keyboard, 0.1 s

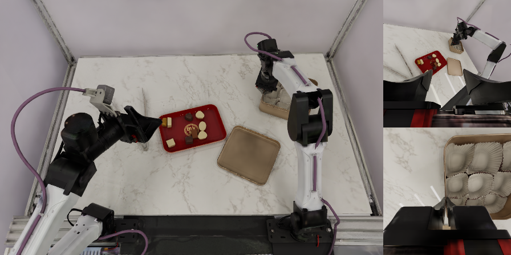R 262 901 686, 19 89 41, 91 -1 -41, 4. L -142 656 408, 59 19 78, 74 -52 -44, 87. Camera 955, -2 86 50, 100 3 0

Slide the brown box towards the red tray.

R> a8 x4
